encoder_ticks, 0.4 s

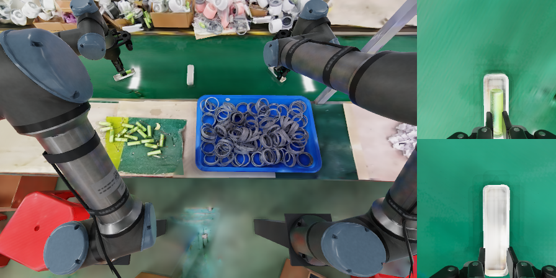R joints -77 -124 -92 -55 90 -18, 669 -327 18, 0 0 -100, 52 -86 0, 27. L joints -75 -127 -87 -56 90 78, 690 402 19, 0 0 -100, -89 -46 0, 14. Camera 76 -1 755, 36 1 -93, 0 -100 -1
1177,633,1006,1428,3070,1844,27,1197,608,1058,1407,3075,2930,14

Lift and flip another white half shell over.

1182,659,1065,1416,3274,1969,0,1198,628,1107,1299,3053,2922,46
